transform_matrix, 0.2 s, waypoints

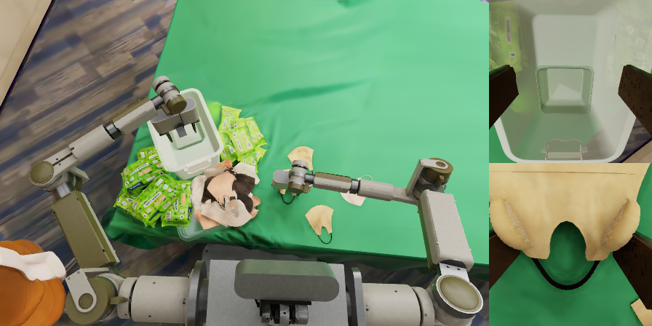R 396 -103 23, -1 0 -100, -11 -99 0, 76. L 536 307 253, -1 0 -100, -43 90 1, 84. Camera 43 57 1278, 35 2 -94, 3 -100 -1
right matrix: 0.994 -0.106 -0.010 0.396 -0.106 -0.994 0.000 -0.103 -0.010 0.001 -1.000 0.023; gripper: 0.076
left matrix: -0.904 -0.427 -0.005 0.536 -0.427 0.904 0.004 0.307 0.003 0.006 -1.000 0.253; gripper: 0.084

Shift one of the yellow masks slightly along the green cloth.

right matrix: 0.889 -0.459 -0.010 0.409 -0.459 -0.889 0.003 -0.067 -0.010 0.002 -1.000 0.023; gripper: 0.073
left matrix: -0.904 -0.428 -0.005 0.536 -0.428 0.904 0.004 0.307 0.003 0.006 -1.000 0.253
